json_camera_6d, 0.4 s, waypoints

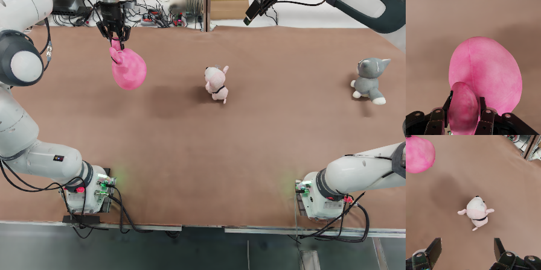R 172 -396 735, -33 23 92, 68 -62 40, 72. L -369 -386 941, -10 70 71, 98 18 -4, 35. Camera 1036, -1 -39 -92
{"right": {"position": [0.172, -0.396, 0.735], "rotation": [-0.658, -0.751, -0.052, 0.676, -0.620, 0.399], "gripper": 0.072}, "left": {"position": [-0.369, -0.386, 0.941], "rotation": [0.152, -0.693, 0.705, 0.983, 0.177, -0.038], "gripper": 0.035}}

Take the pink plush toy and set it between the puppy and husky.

{"right": {"position": [0.033, -0.386, 0.754], "rotation": [-0.781, -0.530, -0.330, 0.377, -0.821, 0.428], "gripper": 0.071}, "left": {"position": [-0.264, -0.381, 0.917], "rotation": [-0.360, -0.634, 0.684, 0.926, -0.335, 0.177], "gripper": 0.000}}
